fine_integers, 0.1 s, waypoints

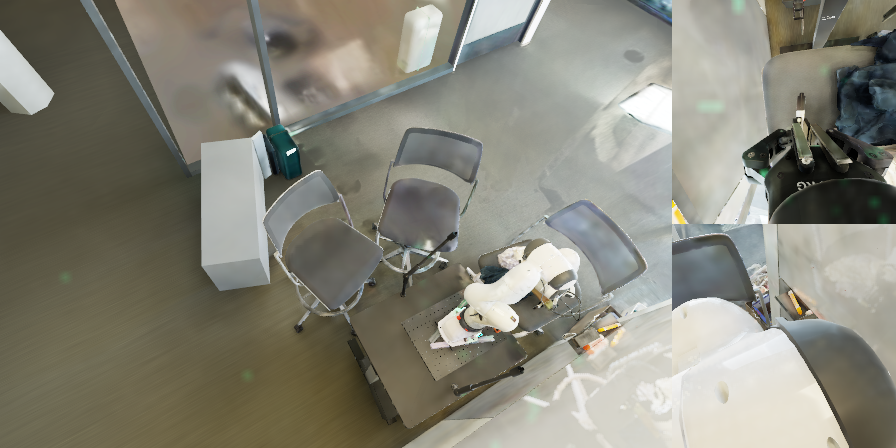R 441 -78 42, -1 -20 -98, 4 98 -20, 14. Camera -826 -131 1980, 20 44 -87, 91 -42 0
44145,-7823,4196,-591,-31212,3199,1406

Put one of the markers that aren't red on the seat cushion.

42491,-5856,3,-700,-31160,3527,0
